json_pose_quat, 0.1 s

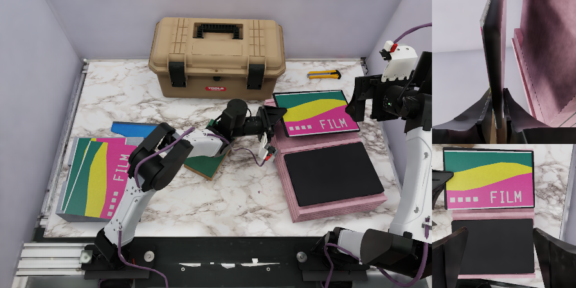R 303 -346 334, 75 12 -65, 15 -99 -1, 85. L 403 -184 150, 15 -98 -10, -1 10 -99, 11. Camera -156 25 960, 49 0 -87, 0 -100 0
{"right": {"position": [0.303, -0.346, 0.334], "rotation": [0.035, -0.905, -0.069, -0.418], "gripper": 0.085}, "left": {"position": [0.403, -0.184, 0.150], "rotation": [0.051, -0.055, 0.740, -0.669], "gripper": 0.011}}

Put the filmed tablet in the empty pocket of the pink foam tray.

{"left": {"position": [0.403, -0.182, 0.127], "rotation": [0.048, -0.059, 0.744, -0.664], "gripper": 0.000}}
